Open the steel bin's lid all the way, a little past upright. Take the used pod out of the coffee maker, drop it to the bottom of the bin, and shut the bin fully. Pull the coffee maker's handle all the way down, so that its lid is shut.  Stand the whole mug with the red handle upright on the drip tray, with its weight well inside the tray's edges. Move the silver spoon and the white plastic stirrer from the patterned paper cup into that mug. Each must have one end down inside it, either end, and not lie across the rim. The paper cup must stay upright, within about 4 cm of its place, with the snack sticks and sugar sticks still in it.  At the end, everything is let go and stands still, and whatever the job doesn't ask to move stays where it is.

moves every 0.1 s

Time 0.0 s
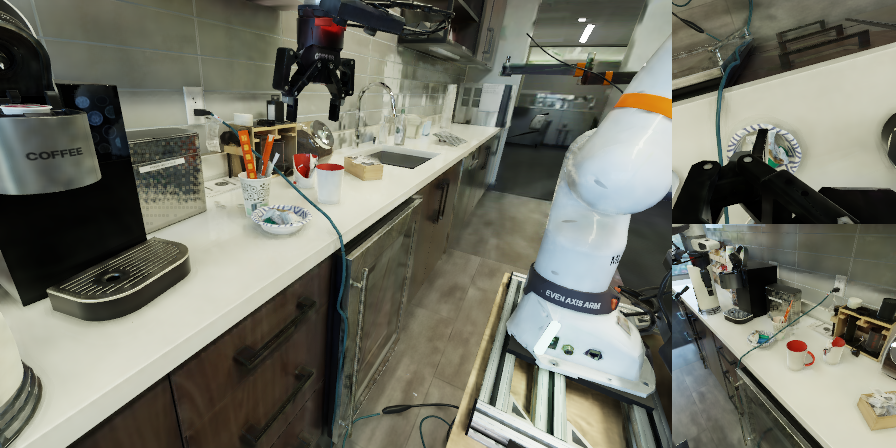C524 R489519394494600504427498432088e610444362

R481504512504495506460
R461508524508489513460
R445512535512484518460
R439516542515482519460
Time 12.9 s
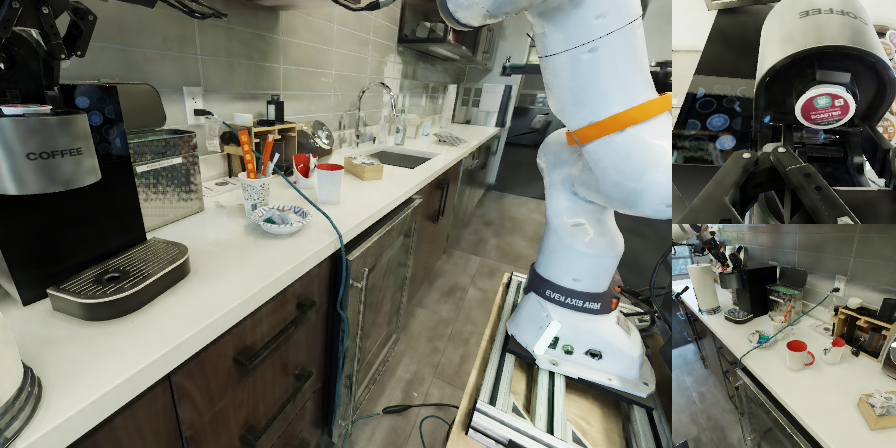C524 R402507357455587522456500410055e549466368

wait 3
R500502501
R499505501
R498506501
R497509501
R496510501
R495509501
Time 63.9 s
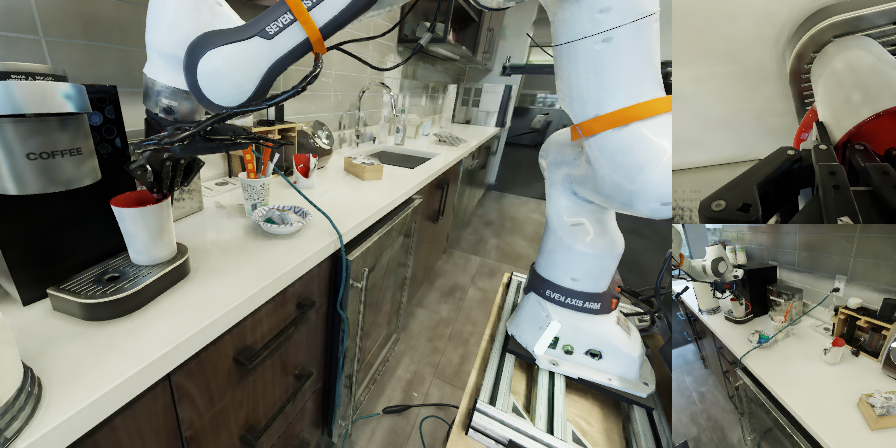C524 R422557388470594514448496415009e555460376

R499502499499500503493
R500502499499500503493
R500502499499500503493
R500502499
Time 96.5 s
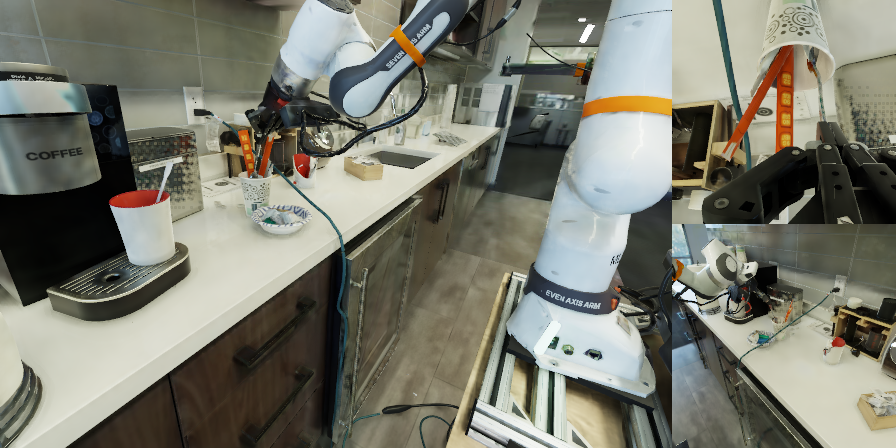C524 R453534449451575545432501426003e585447384

R509470492500500496498
R509470492499500496498
R510466490499500497498
R509462489499500497498
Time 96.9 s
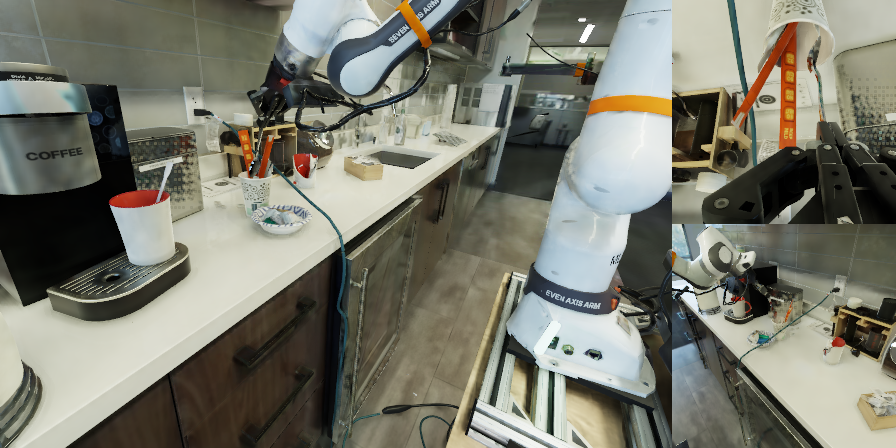C524 R455524449451574546432501427003e590445381

R507464485499496496498
R505468482499492495498
R500474476499483494498
R497480472498475494498
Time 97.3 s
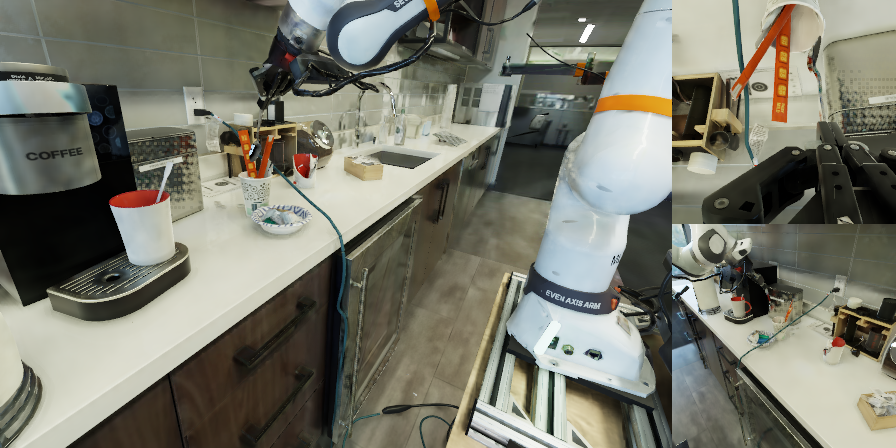C524 R456514445449575542439502421003e595444377

R494486470498469494498
R494490469498465494498
R491492464498462494498
R489491460498461493498
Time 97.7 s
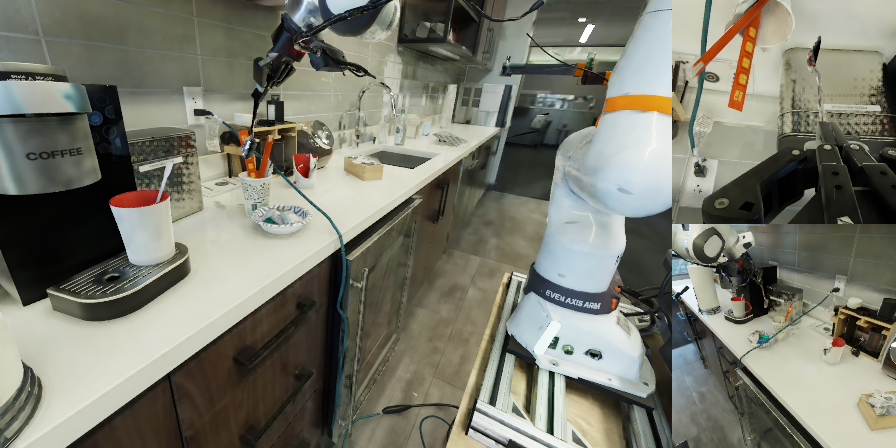C524 R455511439442578523467504406003e598444378

R484488455498463494498
R480484451498465495498
R475482448498471497498
R472482445498476497498
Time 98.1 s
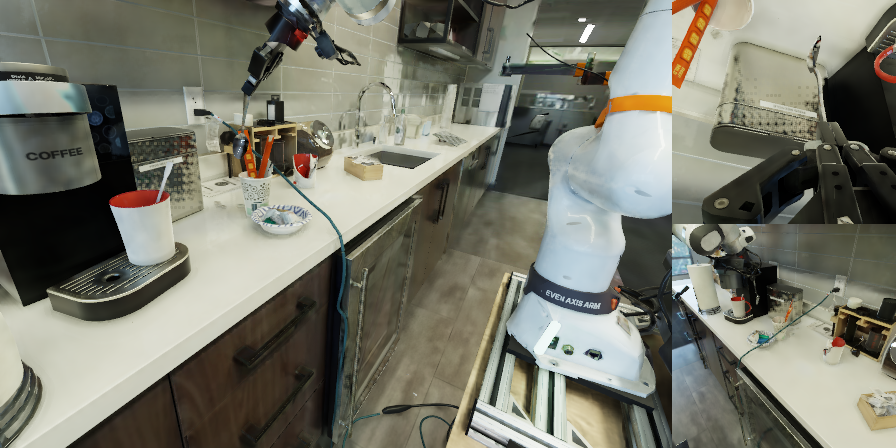C524 R452507427441580506496504400003e598444379

R467482441498482498498
R463482438498487498498
R457481430498491499498
R453480424498494498498
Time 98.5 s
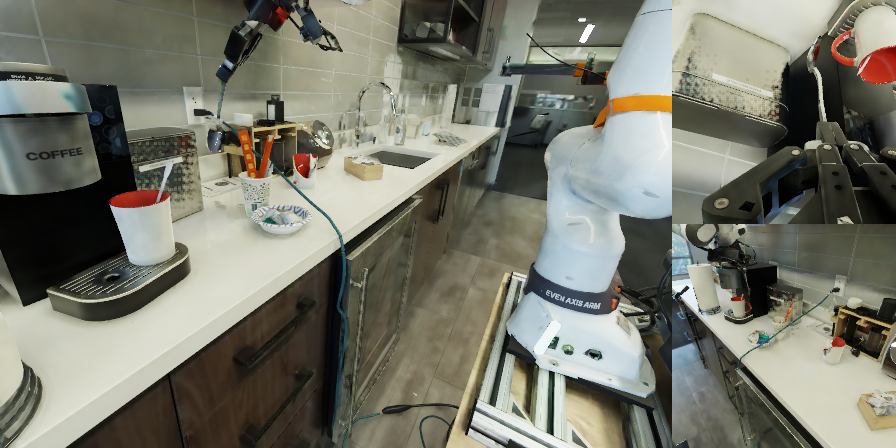C524 R444501411440580499507504400003e596444378

R451481422498496498498
R451483422499497497498
R455502432499498497498
R459520442499499497498
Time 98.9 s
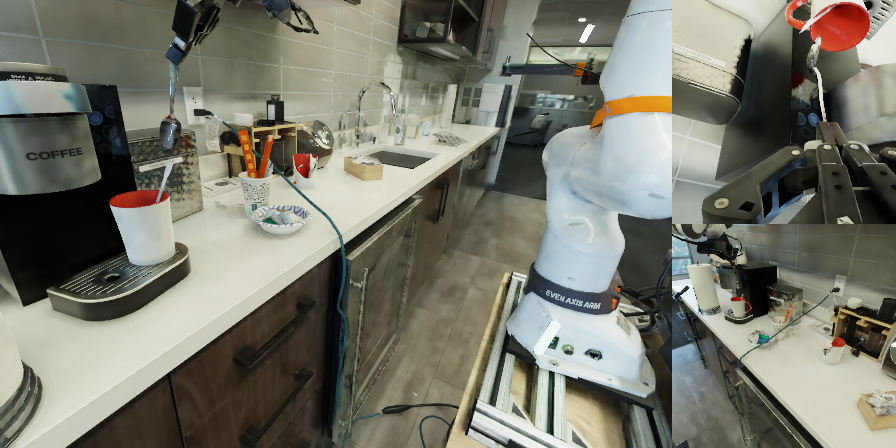C524 R433497389440580498509504401003e589445376

R466534456499499497498
R470540465
R475532474
R480523479
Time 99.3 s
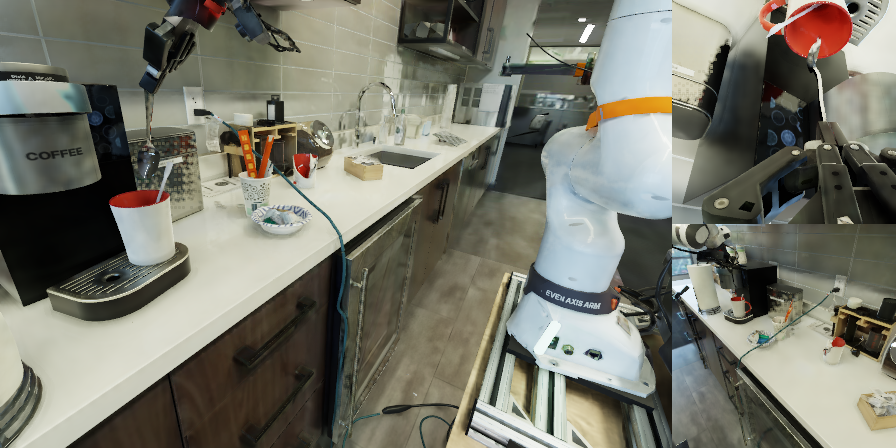C524 R427508381442582497509504401003e582447375

R486512484
R490504487
R492500489
R493499489
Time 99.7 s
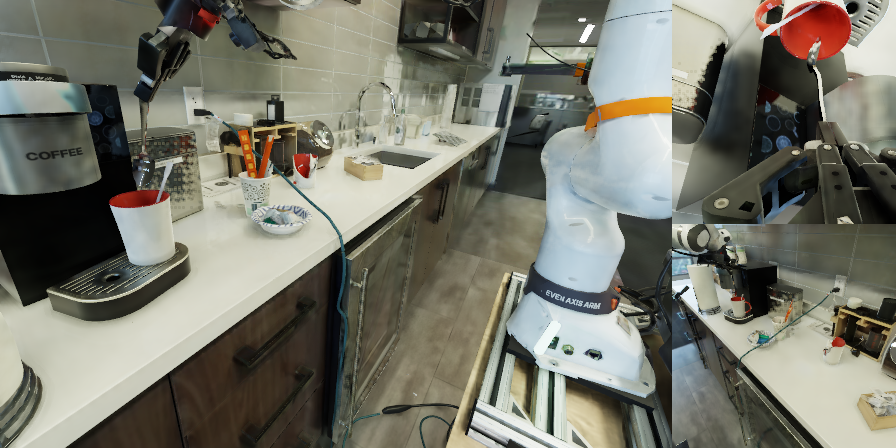C524 R425510380442582497509503401003e580447375

R493499490
R494500493
R495501497
R497501500
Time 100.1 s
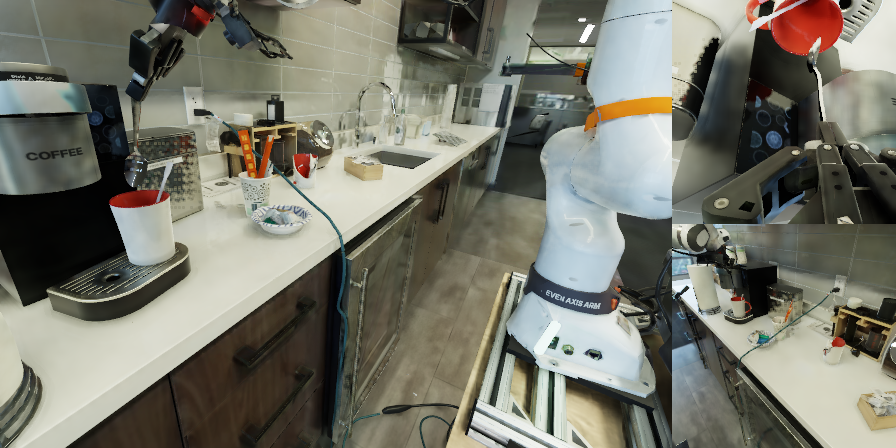C524 R424510377442581497510503401003e579447375

R498501501
hold
hold
R502499501
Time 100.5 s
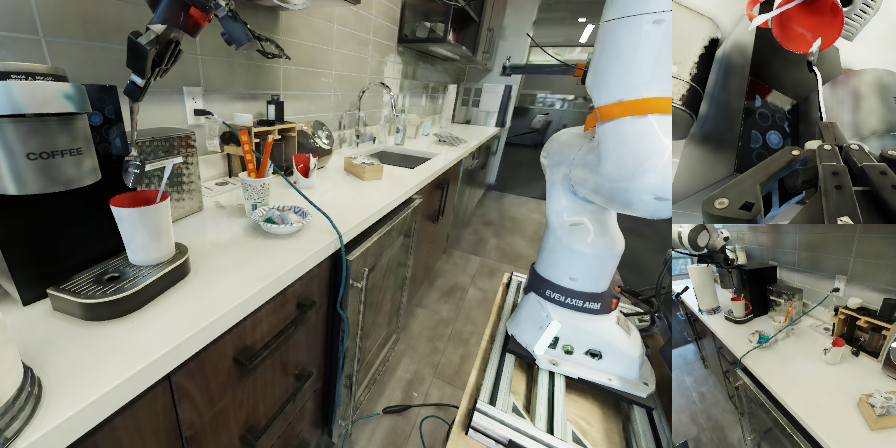C524 R423510377442581497510503401003e578448375

R502500501
R502500501
R502500501
R502500501
R502500501
R502500501
R502500501
R502500501
R502500501
R502500501
R502500500
R502500500
R502500500
R501515499
R501530499
R500544498
R496551498
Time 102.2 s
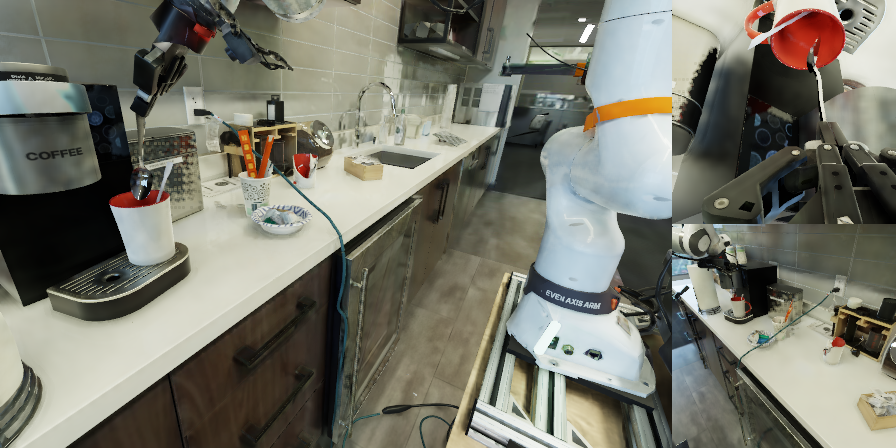C524 R424517378444582497510503401003e578448375

R493552497
R492550496
R492542496
R493535495499499503498
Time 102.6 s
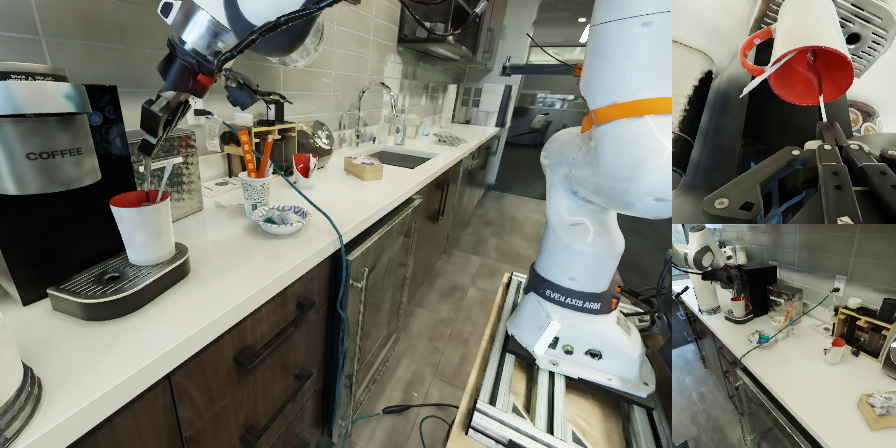C524 R424532378444583497509503400003e573450375

R494524495499499503498
R494516496499499503498
R495508497500498503498
R495504497500498503498
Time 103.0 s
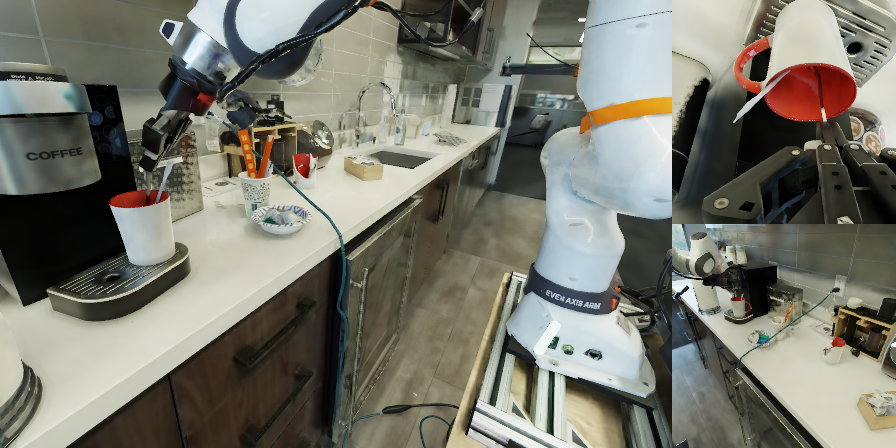C524 R424536377444583497509503400003e571451375

R495502497
R495502497
R495502497
R495502497
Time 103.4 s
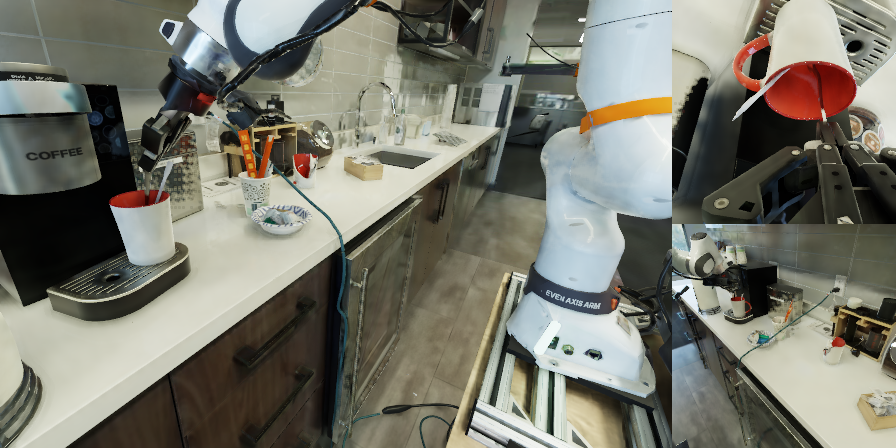C524 R423536377443582497510503401003e571451375

R496502498
R497502499
R498501499
hold
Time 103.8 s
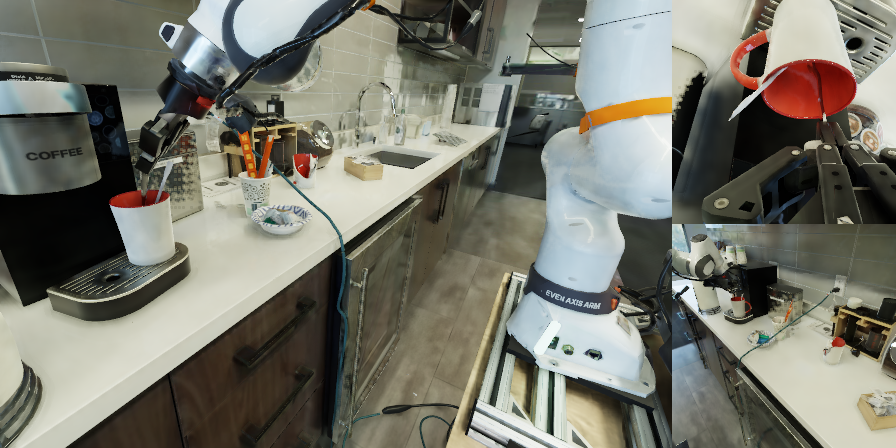C524 R422537377442581496511503401003e570451375

hold
hold
hold
R500499500500500500528
R500499500500500500528
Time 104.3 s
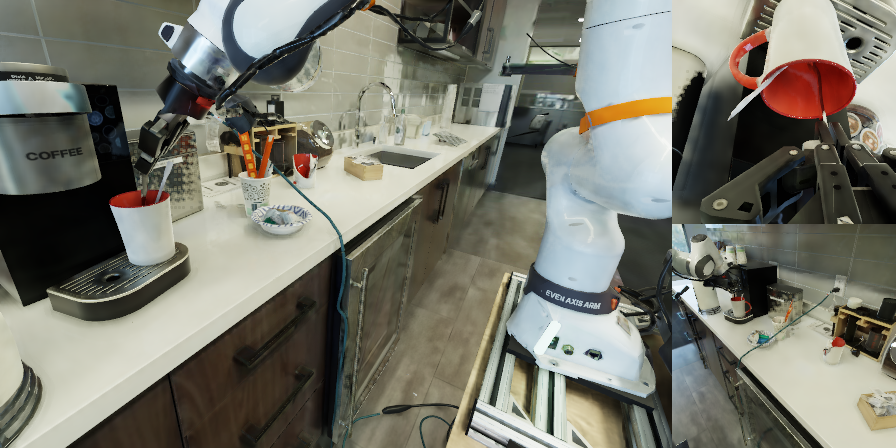C524 R422537377442581496511503401011e570451375

R500499500500500500525
R501499500500500499515
R501499500500500499506
hold
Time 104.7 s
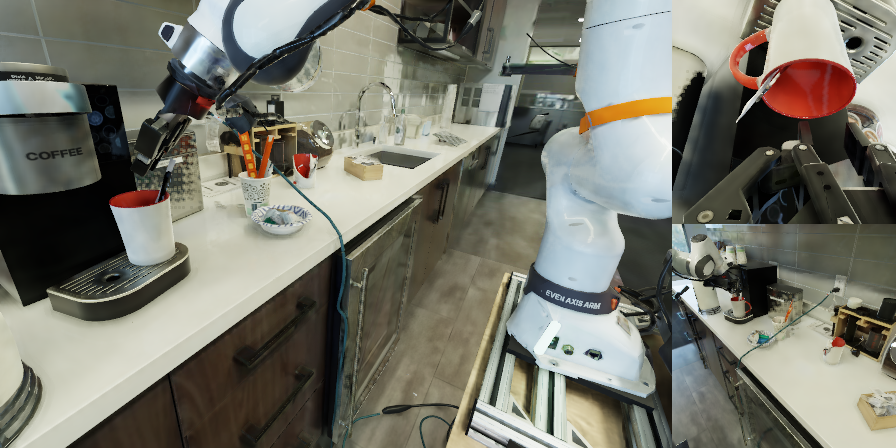C524 R422537377442581496511503401031e570451375

hold
hold
hold
hold
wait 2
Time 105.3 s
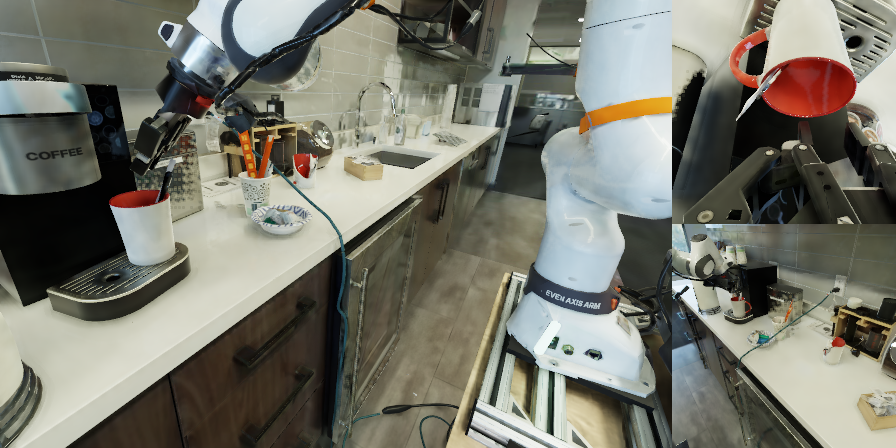C524 R422537377442581496511503401031e571451375

R511484501
R520468503
R531453508
R539444514
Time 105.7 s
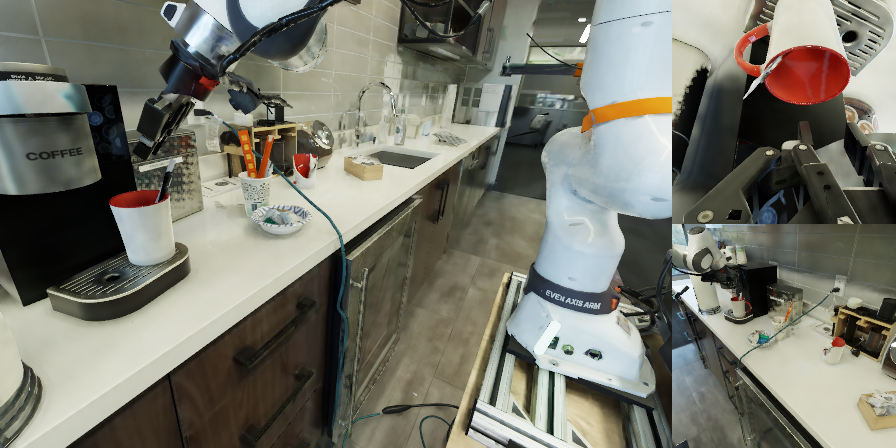C524 R425528377442581496511503401031e576449375

R542449516
R542457516
R534473512
R526485509
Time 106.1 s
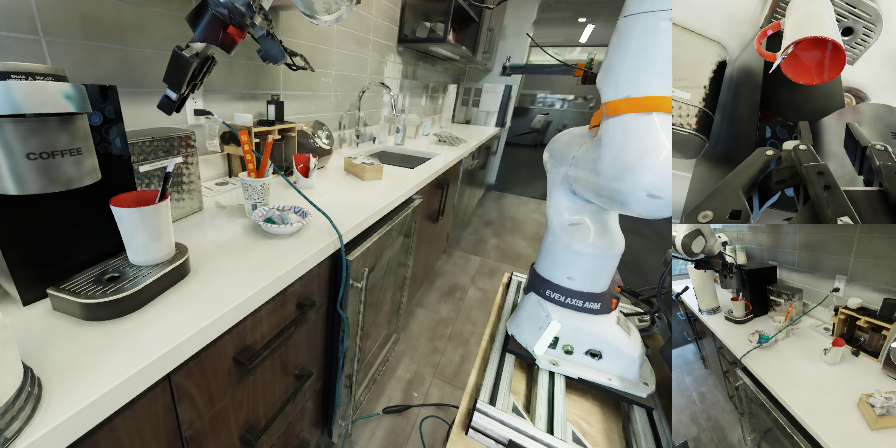C524 R435513382442581496511503401031e588445375

R517497506
R510503504
R506506503
R504506503
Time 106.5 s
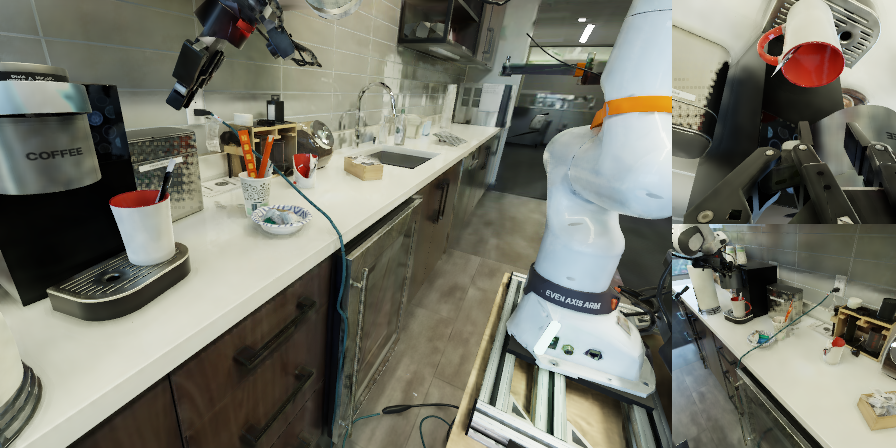C524 R437512382442582496511503401031e591445375

R503504503
R503504503
R503503502
R502501501
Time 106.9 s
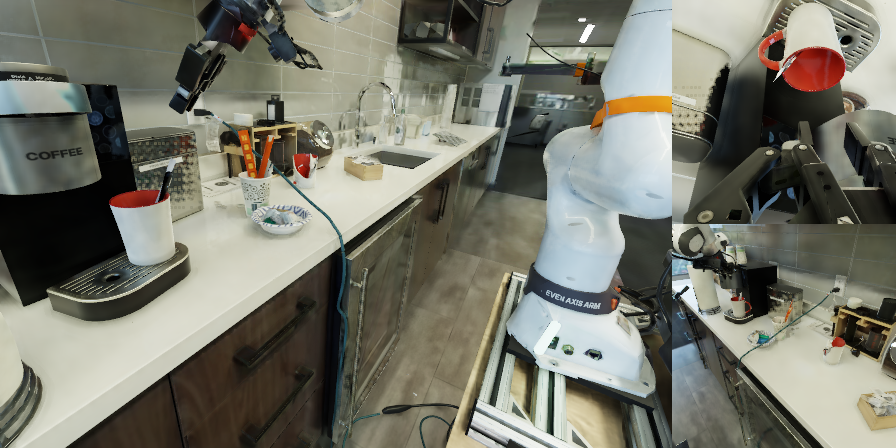C524 R438514383443582496511503401031e591445375

hold
hold
hold
hold
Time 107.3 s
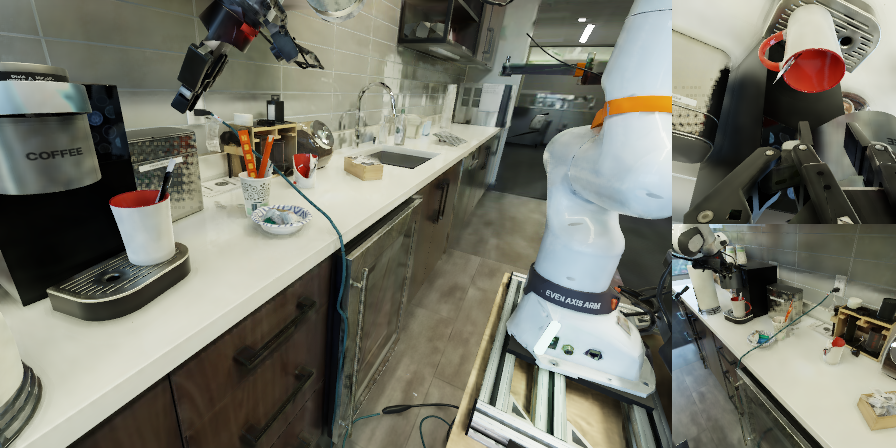C524 R438513383443582496511503401031e592444375

hold
R498500499
R498500499
hold
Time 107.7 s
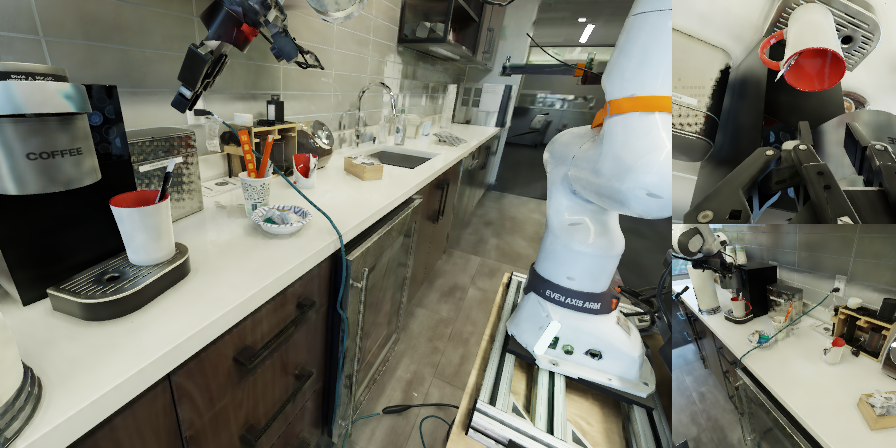C524 R438513383442582496511503401031e592444375

hold
hold
hold
hold
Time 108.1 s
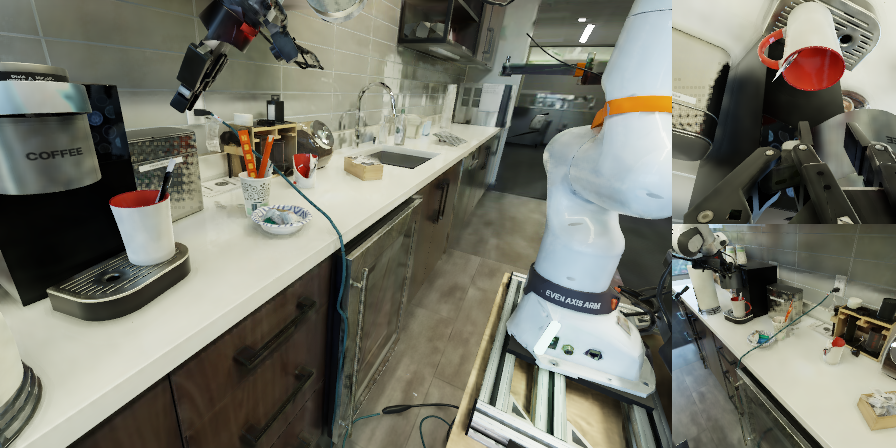C524 R438513383442582496511503401031e592444375

hold
hold
hold
hold
